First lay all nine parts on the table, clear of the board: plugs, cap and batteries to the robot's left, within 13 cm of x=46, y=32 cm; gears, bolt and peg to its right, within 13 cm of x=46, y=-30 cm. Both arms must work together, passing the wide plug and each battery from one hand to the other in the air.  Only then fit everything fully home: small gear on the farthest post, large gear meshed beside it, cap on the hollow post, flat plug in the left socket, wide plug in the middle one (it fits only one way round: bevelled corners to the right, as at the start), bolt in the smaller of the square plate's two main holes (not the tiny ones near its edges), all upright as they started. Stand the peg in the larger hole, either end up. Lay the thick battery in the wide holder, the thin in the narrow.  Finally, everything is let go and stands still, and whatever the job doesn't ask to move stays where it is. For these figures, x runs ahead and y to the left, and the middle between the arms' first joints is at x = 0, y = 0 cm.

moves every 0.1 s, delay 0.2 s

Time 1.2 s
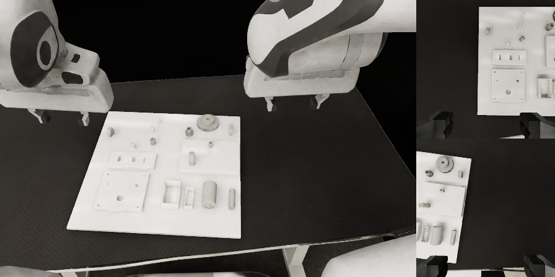C547 R542623384499600502600501509071e561514281 L434627377498600502600502493060e438514275

R477529526498501500505 L504532530498506500500
R476531528 L504535531497506500496
R476533530 L504536533497506500500
R473535533 L504538537498507500500
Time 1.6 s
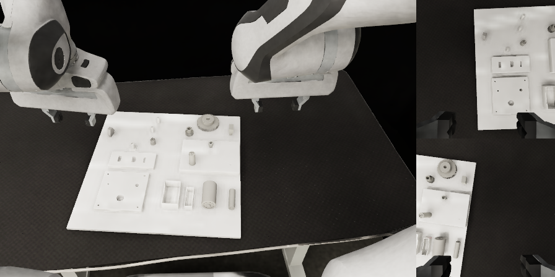C547 R537630390499600502600501508065e559515292 L434633384499600502599501488055e437515286

R478530527 L504532530498506500500
R478532528499501499496 L504535531498506500495
R478534530 L504537532498507500495
R475536533 L504539536499508500500
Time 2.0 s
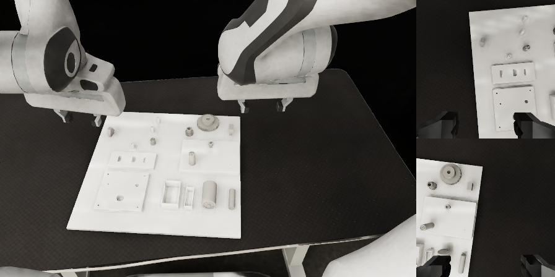C547 R531637397498600501600502508065e557517304 L435641392499600501599501483049e437518299

R479530527499501498505 L504533529499506500505
R478533528 L505536531499506500496
R477534530 L505537533498507500500
R475536533 L506540536499508500500
